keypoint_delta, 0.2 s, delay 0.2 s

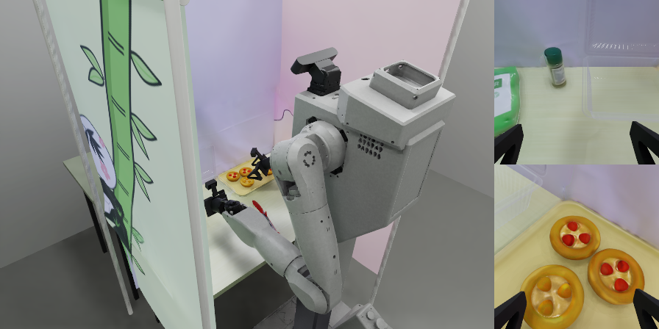R 22 1071 1510, -75 60 29, 26 -13 96, 89. L -177 999 1190, -60 36 72, 77 1 64, 89. Camera 1149, 0 56 83, 100 0 0

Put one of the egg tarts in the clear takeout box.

R447495524530524472495526469
